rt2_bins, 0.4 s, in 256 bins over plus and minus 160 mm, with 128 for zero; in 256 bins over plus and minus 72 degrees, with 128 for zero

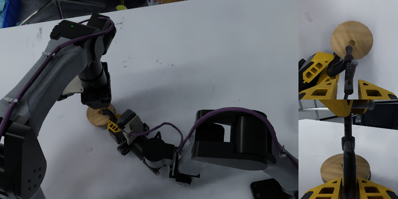R 260 117 56, 82 57 -7, 57 -82 -2, 13. L 295 139 132, -2 -3 -100, 100 -6 -2, 19. Camera -59 79 806, 44 -8 -90, -19 -98 0

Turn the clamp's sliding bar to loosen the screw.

0 128 128 128 128 128 128 255 153 115 132 126 122 72 255
